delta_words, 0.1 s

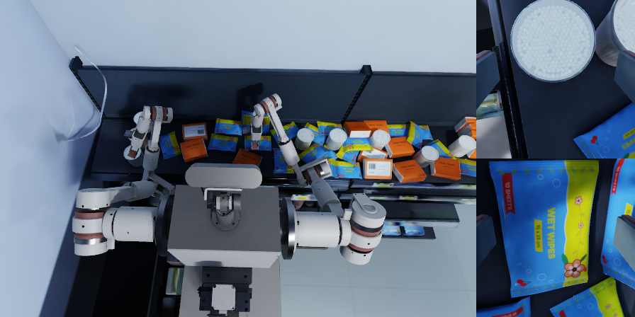R 80 1129 697, 0 98 21, 3 -21 98, 78. L -432 1053 604, -41 91 9, 21 0 98, 77. Camera 1171, 0 88 47, 100 0 0

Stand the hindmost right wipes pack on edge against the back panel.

R right 15 up 5 near 4 tipnear 1 ccw 3 tipright 1 close 1 L open 2
